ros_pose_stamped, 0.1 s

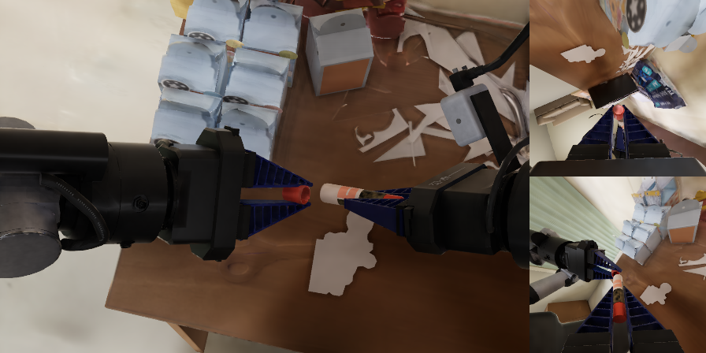R 355 -40 213, 12 83 -55, 57 -51 -64, 18. L 361 15 174, 32 -79 -52, 90 9 42, 18. Camera 147 5 949, 28 6 -96, 20 -98 0
right_pose: {position: {x: 0.3552, y: -0.0403, z: 0.2127}, orientation: {x: -0.848, y: -0.237, z: -0.192, w: 0.433}}
right_gripper: {position: 0.0178}
left_pose: {position: {x: 0.3606, y: 0.0147, z: 0.1736}, orientation: {x: 0.656, y: 0.575, z: -0.161, w: 0.462}}
left_gripper: {position: 0.0177}

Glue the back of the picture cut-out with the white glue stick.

right_pose: {position: {x: 0.3508, y: -0.0329, z: 0.2242}, orientation: {x: -0.836, y: -0.227, z: -0.207, w: 0.454}}
right_gripper: {position: 0.0000}
left_pose: {position: {x: 0.3627, y: 0.0154, z: 0.1898}, orientation: {x: 0.652, y: 0.562, z: -0.170, w: 0.479}}
left_gripper: {position: 0.0000}
